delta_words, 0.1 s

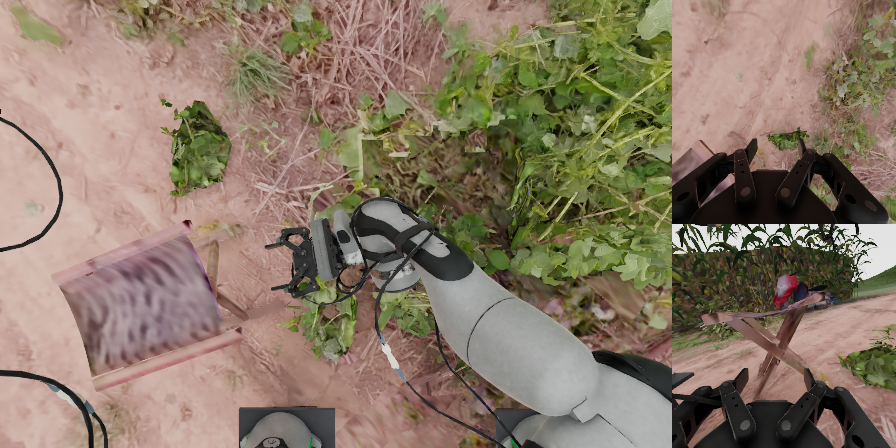R -172 847 -77, -96 15 -23, -19 20 96, 89. L -542 562 153, -10 97 23, 35 -19 92, 70. Camera 1055, -3 100 3, 100 3 0

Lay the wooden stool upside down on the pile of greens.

R left 17 down 1 away 8 tipaway 7 ccw 5 tipleft 2 open 1 L right 0 tipaway 0 open 1
